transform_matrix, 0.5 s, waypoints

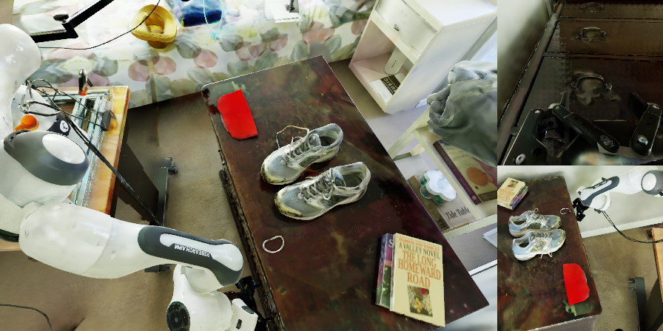R 613 -472 -194, 58 6 -81, -25 96 -10, 89. Camera 568 -474 731, 2 46 -89, 100 -4 -1
matrix: -0.778 -0.247 0.577 0.613 -0.259 0.964 0.064 -0.472 -0.572 -0.100 -0.814 -0.194; gripper: 0.089

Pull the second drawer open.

matrix: -0.777 -0.272 0.568 0.601 -0.291 0.955 0.059 -0.481 -0.559 -0.119 -0.821 -0.196; gripper: 0.088
